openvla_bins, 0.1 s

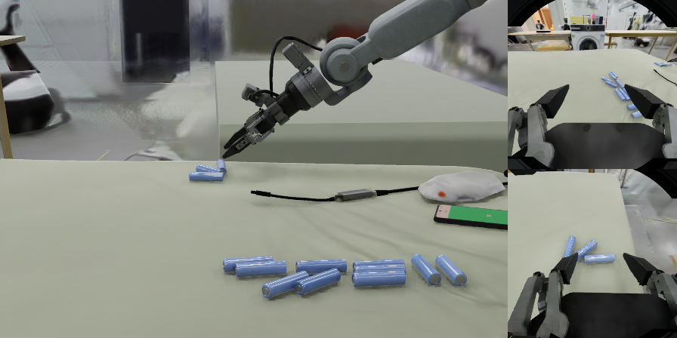R -56 -36 1399, -79 60 16, 0 -26 97, 82. L 257 19 693, -94 20 27, 21 -27 94, 98. Camera 364, 0 -97 -25

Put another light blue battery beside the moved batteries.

127 133 129 128 128 128 204 128 128 128 128 128 128 255
